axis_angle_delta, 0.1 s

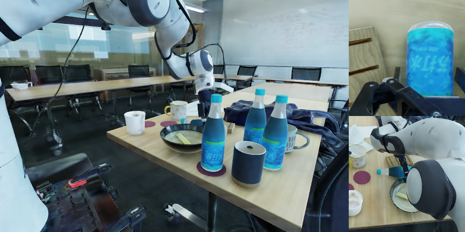R 681 99 39, -19 -41 -89, -95 -17 28, 81. Camera 91 -380 325, 60 74 -30, 78 -62 0

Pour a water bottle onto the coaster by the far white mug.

position: -0.4 -0.7 -1.0; rotation: -0.40 -0.72 -0.57 1.3; gripper: 8.0
